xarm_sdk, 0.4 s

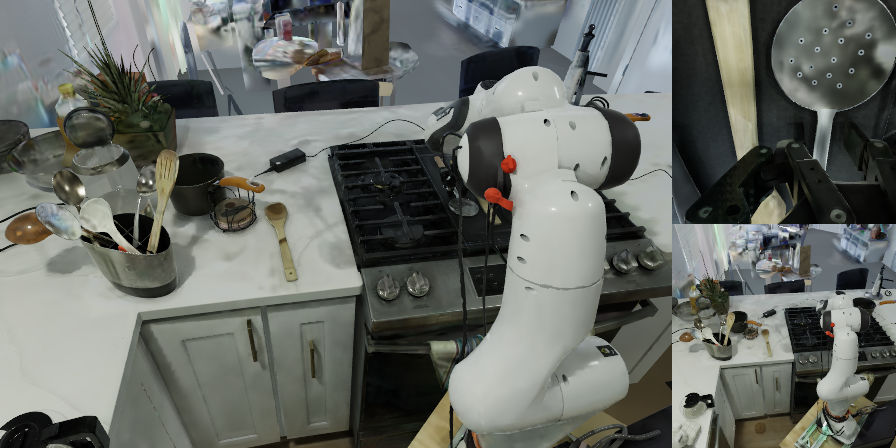R 395 -530 42, 15 -15 -98, 67 74 -1, 33. Camera 6 438 756, 50 -58 -65, -75 -66 0
arm.set_servo_cartesian([394.8, -529.5, 42.0, -179.7, 12.2, 137.7])
arm.set_gripper_position(332)

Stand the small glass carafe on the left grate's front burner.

arm.set_servo_cartesian([395.4, -510.1, 81.9, -179.7, 12.1, 138.9])
arm.set_gripper_position(628)
